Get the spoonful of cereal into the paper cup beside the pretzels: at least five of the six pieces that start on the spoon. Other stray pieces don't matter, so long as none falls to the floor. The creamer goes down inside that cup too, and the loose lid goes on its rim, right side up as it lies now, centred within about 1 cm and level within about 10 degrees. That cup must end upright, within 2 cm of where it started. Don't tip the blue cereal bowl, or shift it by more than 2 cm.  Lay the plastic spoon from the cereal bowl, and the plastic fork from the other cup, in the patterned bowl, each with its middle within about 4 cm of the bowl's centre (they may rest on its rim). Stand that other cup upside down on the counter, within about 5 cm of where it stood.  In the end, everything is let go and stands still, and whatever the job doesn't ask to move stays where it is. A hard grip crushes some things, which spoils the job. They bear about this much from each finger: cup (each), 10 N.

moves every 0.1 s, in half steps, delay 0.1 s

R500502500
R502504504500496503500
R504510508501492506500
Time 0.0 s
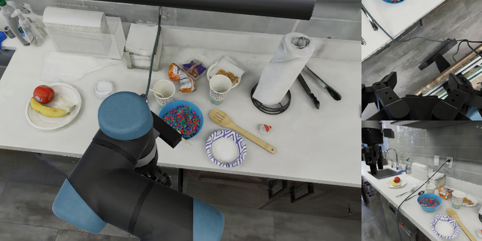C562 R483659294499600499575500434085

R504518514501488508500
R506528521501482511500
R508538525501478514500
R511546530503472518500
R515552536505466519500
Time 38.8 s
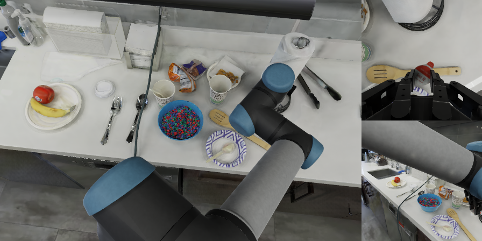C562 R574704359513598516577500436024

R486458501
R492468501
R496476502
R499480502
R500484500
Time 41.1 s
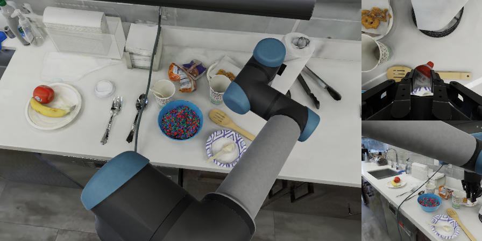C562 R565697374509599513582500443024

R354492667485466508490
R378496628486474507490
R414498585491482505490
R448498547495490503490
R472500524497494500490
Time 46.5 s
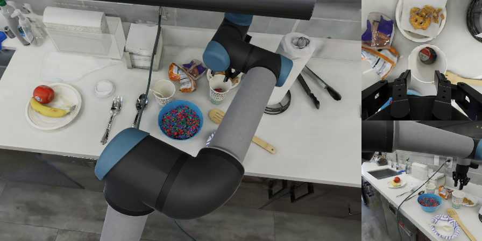C562 R541698398495600504585507448040

R498488499500506503500
R500492500
R500494500
R502494501
R502494501
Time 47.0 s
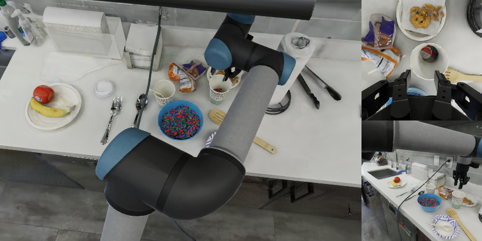C562 R540697398493600504583508445040

R502496501
hold
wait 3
R487498500500502503500
R450492498498512509500
R399484494494524516500
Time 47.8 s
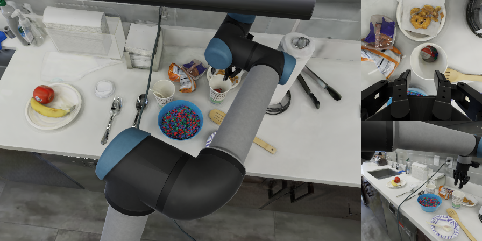C562 R540696398493600505582509444040

R341474485488538527500
R289466476483550536500
R254456465478560539500
R301466467480548533500
R296462461476550532500
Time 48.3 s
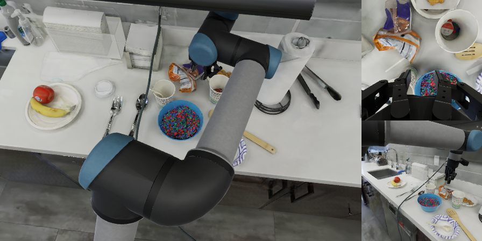C562 R517691396480598503568516428040

R306462456473548530500
R315464453473544527500
R348470457476536522500
R393480469482526516500
R434490479490516509500
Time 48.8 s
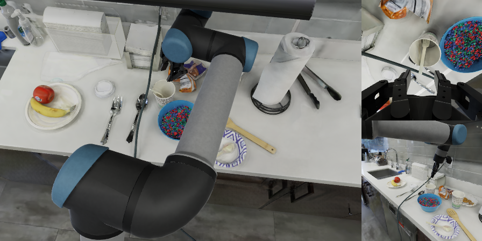C562 R490685390466594498547514413040

R462498487493508505500
R479502491496504502500
R487504494
R491506495
R493506496
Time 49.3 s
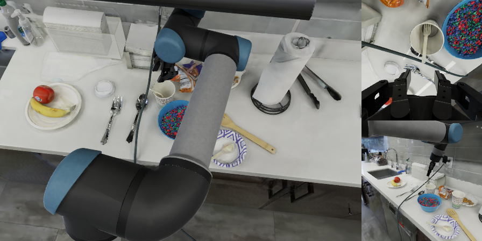C562 R484684388463593496541513410040

R497504497
hold
hold
hold
hold
R497512500500504500478
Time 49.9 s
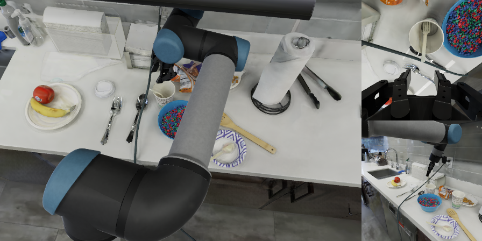C562 R484684388463593496541512410040

R496524499500508500478
R491534498500512500478
R491534498502514501490
R488538498502516501485
R488540498502516501500
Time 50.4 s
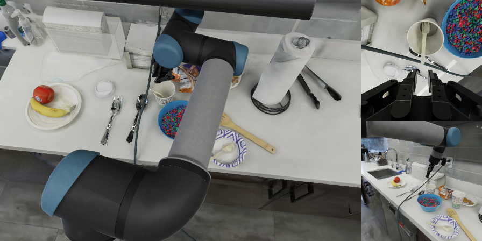C562 R483688388463593497538512408019

R486542498500516500500
R487538500500514500500
R486538498500510500500
R484540500500508500500
R483540502
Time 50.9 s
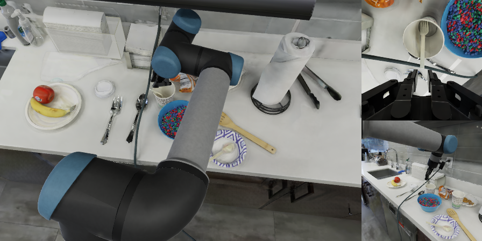C562 R481694387463593499531512406018

R483538502
R483540502
R483544502
R483548502
R483544502
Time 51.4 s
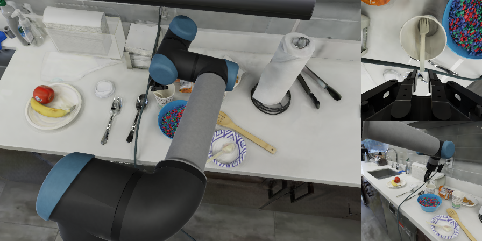C562 R479699387463593500529512405018

R487534503
R492524501
R496518502500500500494
R499512502500500500494
R499510502500500500494
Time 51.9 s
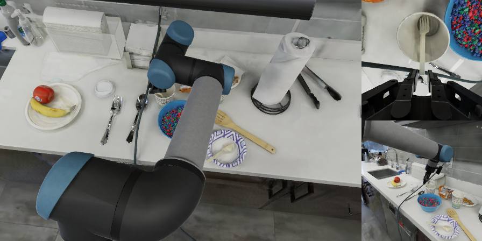C562 R477703387463593501529512405018

R499508502
R499508502
R499506502
hold
hold
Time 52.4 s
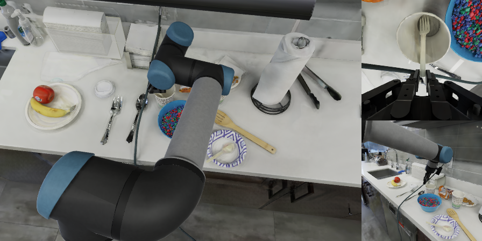C562 R477704387463593501529512405012

hold
hold
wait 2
R500498500500500500488
R500498500500500500488
R500498500500500500488
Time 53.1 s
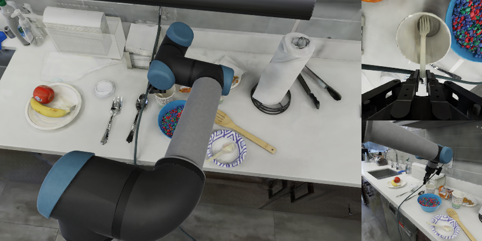C562 R477704387463593500529512405012

hold
R500498500500500500491
R500498500500500500491
R500498500500500500491
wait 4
R500486500
R500474500
R498464499
R498454499
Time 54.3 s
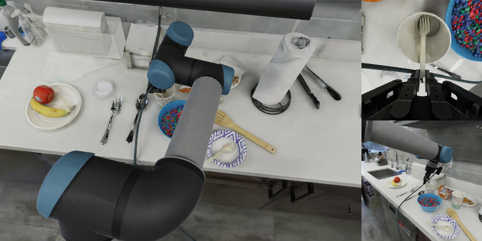C562 R477703387463593500529512405009

R498462499
R497460497
R497458497
R497454497
R496450499
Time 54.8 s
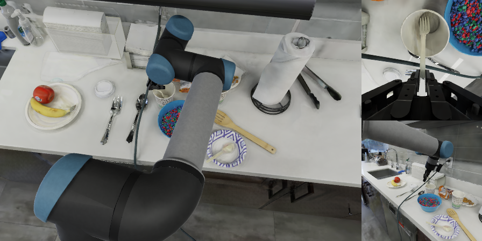C562 R476698387463593500529512405009

R496460499
R497458497503498500491
R497458495
R498454493506496499491
R496452492506496499491
